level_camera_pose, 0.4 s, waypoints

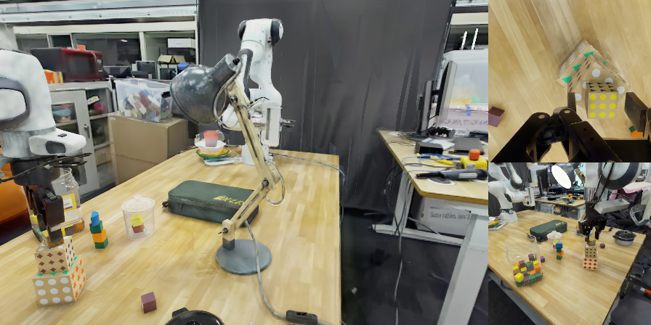R -395 322 518, 0 100 0, -77 0 64, 53. Camera 479, 0 31 95, 100 -2 0
R401581380500600500423500564053

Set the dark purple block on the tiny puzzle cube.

R412572378500600500410500544052
